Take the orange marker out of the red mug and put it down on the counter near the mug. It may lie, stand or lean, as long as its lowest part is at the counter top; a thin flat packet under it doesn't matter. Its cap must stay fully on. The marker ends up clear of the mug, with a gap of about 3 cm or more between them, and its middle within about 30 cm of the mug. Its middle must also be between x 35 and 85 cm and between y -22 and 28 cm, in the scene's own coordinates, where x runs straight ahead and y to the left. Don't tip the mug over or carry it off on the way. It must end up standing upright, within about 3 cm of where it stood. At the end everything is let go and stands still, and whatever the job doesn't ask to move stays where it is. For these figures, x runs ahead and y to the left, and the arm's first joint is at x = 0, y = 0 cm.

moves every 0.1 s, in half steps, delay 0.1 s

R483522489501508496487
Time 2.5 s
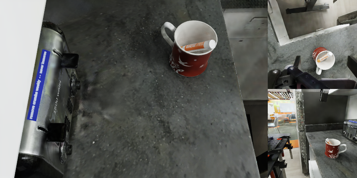C563 R559564354513598484473488404088e650452316

R466544477501518494487
R464542477501516494491
R449554472503520493476
R439560472502524491476
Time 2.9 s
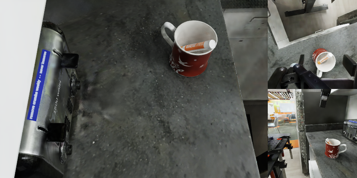C563 R557569351516597484467490406075e645453317

R434562471502528491476
R430570470502530491474
R428574470504530491484
R431572472504530491488
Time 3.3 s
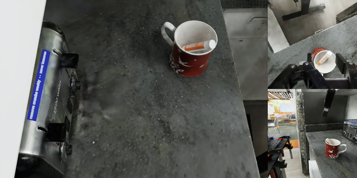C563 R550579346519597483455493411044e635456317

R433576474504530491495
R438574477502528491500
R442568480503526493500
R450556486503522495500
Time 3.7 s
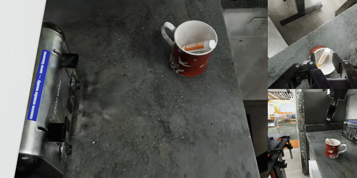C563 R544589342522596481444497417039e625460318

R457546489501518496500
R463538492502516498500
R468532495502514500500
R472528494502512500500
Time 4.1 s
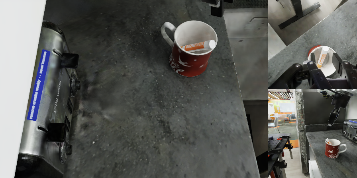C563 R541596341524595480439499421039e618464318

R474524493502512500500
R476522493502510500500
R476522493500510502500
R476522495500510502500
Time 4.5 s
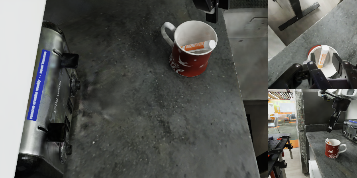C563 R540599340524595480436500423039e616466318

R478518494500508502500
R479512496502506502500
R479508496502506502500
R481504496
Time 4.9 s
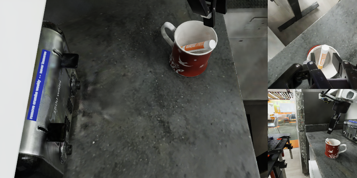C563 R539601340525595479435500424039e614467318

R481502498
R483502498
R483502498
R485502497
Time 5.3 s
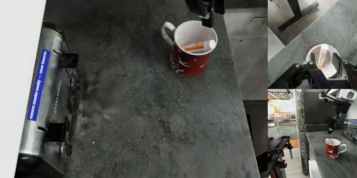C563 R538601340524595480434501425039e614467318

R491502498
R496502499
hold
hold
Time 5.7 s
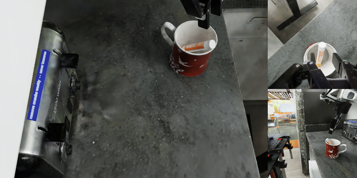C563 R537602339523595480433501426039e613468318

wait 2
R505520493
R510536488498502500500
R513550483500504500500
R517552482
R517544484
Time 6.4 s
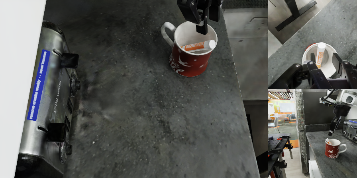C563 R537607338523595479432500427039e611470318

R514530487
R514522489
R512518489
R514518489
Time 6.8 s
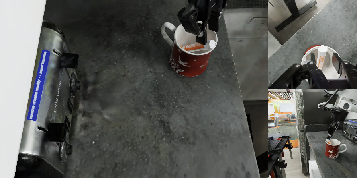C563 R538611337523595479432501427039e609471318

R514518489
R514520491
R514518491
R513512493
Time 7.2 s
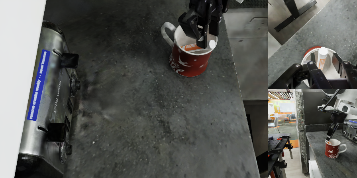C563 R539614336523595479431501427039e608472318

R511506494
R509502494
R509500494
R509500494
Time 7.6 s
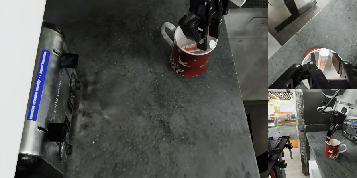C563 R539615336523595480431501427039e608472318

R507498496
R505496497
R504494499
R502492500
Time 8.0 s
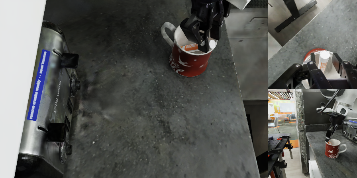C563 R540616336523595480431501427039e608472318

R502492500
R502494500
R502496500
hold
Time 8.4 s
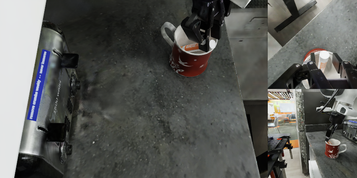C563 R540615335523595479432501427039e608472318

hold
hold
hold
hold
R500502500498502500462
